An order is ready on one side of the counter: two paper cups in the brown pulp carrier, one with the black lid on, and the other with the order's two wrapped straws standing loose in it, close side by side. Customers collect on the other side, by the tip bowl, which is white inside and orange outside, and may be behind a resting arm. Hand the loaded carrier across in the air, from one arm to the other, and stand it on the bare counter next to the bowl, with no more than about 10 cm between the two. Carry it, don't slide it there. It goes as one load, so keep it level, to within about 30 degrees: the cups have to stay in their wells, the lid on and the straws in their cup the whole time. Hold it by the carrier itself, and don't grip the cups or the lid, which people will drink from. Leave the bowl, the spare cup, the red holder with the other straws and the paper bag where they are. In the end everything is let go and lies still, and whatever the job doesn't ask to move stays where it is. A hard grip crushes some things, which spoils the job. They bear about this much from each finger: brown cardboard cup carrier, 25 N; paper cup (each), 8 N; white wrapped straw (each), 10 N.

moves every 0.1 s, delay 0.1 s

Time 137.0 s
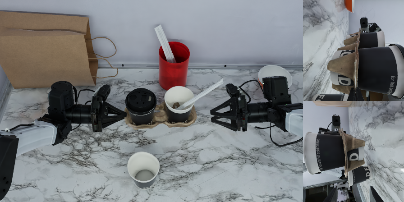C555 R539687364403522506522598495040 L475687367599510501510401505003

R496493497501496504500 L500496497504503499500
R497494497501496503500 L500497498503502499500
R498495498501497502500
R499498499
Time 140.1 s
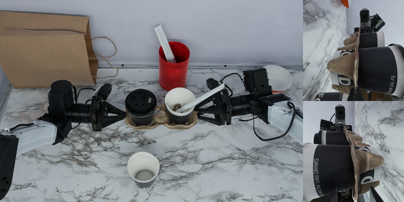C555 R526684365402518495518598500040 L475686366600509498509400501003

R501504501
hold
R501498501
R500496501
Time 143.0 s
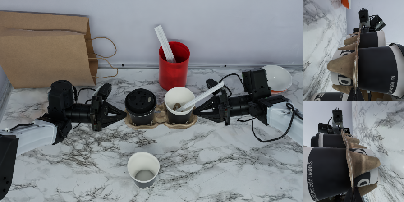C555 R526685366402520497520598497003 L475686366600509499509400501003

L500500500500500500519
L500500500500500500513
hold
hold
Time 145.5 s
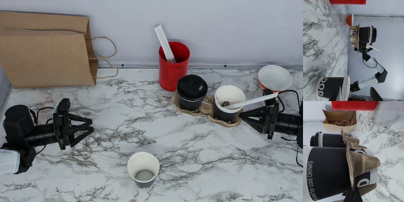C555 R562686365409518537516598493003 L451684356596511527509401507039

R549519510497525500500 L497489501503498500500
R554521512497528500500 L497490501503498500500
R553525515497529500500 L498494500
R550526517498528500500
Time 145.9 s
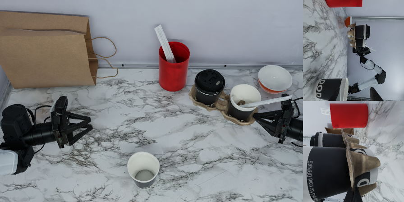C555 R574690366418519555515598489003 L450680357595509529509400503039

R537520515499522500500 L500502500
R530527517498520500500 L500502500
R523535516496518500500
R521543515493517500500
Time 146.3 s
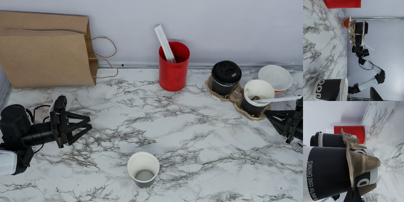C555 R581690370428516567514599491003 L450681357595509529509400503039

R519543511492515501500
R515539509493513501500
R511534509494511501500
R508533508494509500500
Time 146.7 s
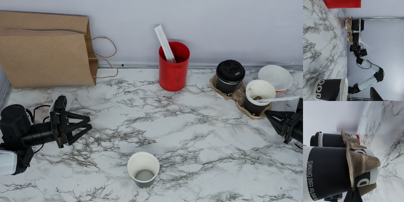C555 R584696373433518572514598488003 L450681357595509529509400503039

R506533507494508500500
R506530508495508500500
R505526507495507500500
R503524508496506500500
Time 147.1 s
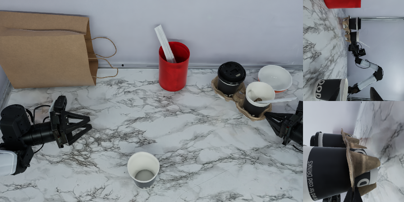C555 R584700374435520574514598485003 L450681357595509529509400503039

R503523509496506500500
R504522508497506501500
R504521507496506501500
R505519505497505501500
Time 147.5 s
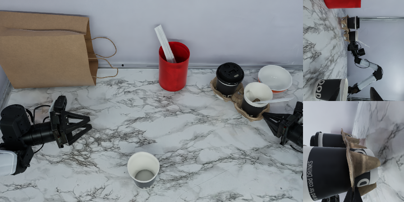C555 R584702375436521574514598484003 L450681357595509529509400503039

R505517505497505500500
R505516505497505500500
R505517505497505500500
R505515504497504501500
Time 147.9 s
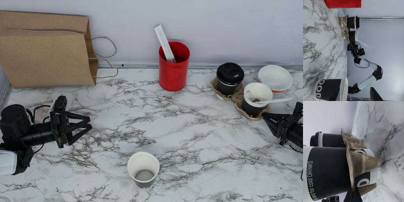C555 R584704375437521575513598483003 L450681357595510529509400504039

R504510503498503501500
R502502502
R501498502
hold
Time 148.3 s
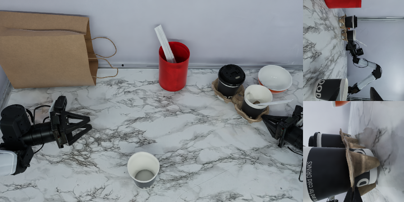C555 R585706376439522576512597481003 L450681357595510529509400504039

hold
hold
hold
hold
R500500499500500500519
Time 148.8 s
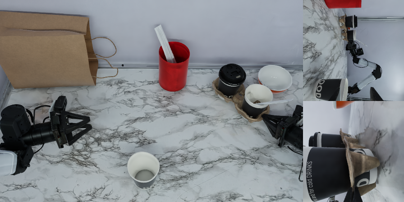C555 R585706376439522576512597481003 L450681357595510529509400504039

R500500499500500500519
R500500499500500500514
hold
R500502498
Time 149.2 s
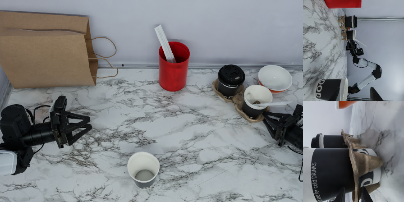C555 R585706376440522577512598482021 L450681357595510529509400504039

R499502498
R501501497499500500518
R502501496499500500518
R505500492499500500513
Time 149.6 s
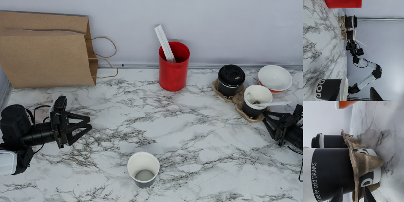C555 R585706376440522577512598482038 L450681357595510529509400504039

R508498488
R511495482
R516491477
R522483475
